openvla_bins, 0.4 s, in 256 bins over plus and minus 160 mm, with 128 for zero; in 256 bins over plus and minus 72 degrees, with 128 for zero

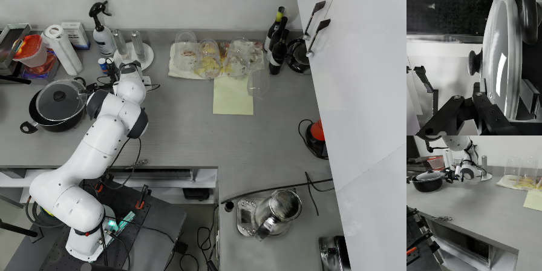R -595 -196 1486, -98 18 -9, 0 45 90, 44. Camera 1360, 0 -45 -89

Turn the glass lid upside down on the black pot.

129 129 128 128 128 128 129
